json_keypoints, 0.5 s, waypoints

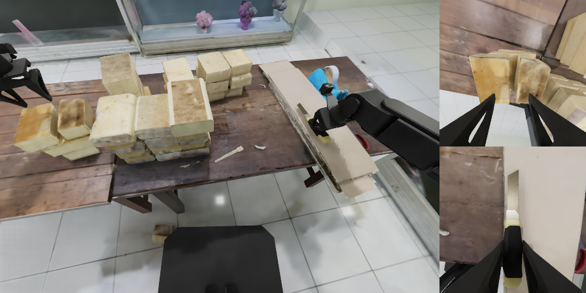R 573 -342 80, 32 8 -95, 25 -97 0, 33. L 567 512 206, 0 0 -100, 39 -92 0, 57. Base. Camera 215 25 545, 51 -3 -86, -2 -100 2
{"right": {"points": [534.7, -351.6, 193.9, 566.1, -316.5, 80.4, 579.3, -367.3, 80.5]}, "left": {"points": [566.9, 512.4, 325.9, 581.7, 476.3, 206.0, 551.6, 547.3, 205.8]}, "base": [0.0, 0.0, 0.000]}

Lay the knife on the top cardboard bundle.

{"right": {"points": [578.2, -391.3, 195.9, 609.1, -357.7, 82.3, 621.0, -405.5, 82.0]}, "left": {"points": [567.0, 512.4, 325.8, 581.8, 475.9, 205.9, 551.5, 547.7, 205.7]}}
